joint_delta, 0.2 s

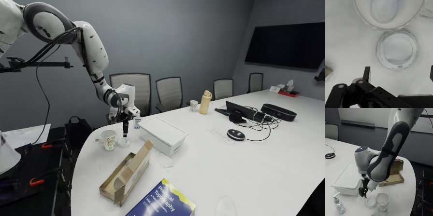R joints 0 43 12 -116 -14 152 35, 532 132 95, -12 2 -99, 26 97 -1, 88. Camera 350 -624 648, 48 77 -42, 86 -50 6

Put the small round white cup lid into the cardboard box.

R492541512540504477487499
